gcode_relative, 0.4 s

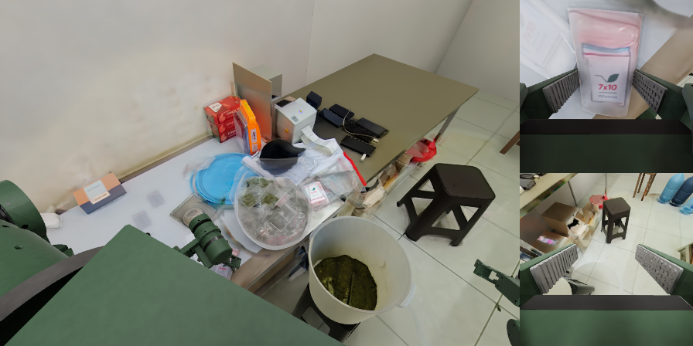R 666 -432 141, 74 -2 -67, -3 -100 0, 85. L 344 335 9, 8 3 -100, 29 -96 0, 76. Base. Head 26 48. Camera 104 27 887, 59 34 -73, 47 -88 -3

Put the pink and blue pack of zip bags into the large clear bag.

T2 G91 G1 X-1.8 Y1.1 Z17.6 A0.1 B0.3 C0.1 S69.1
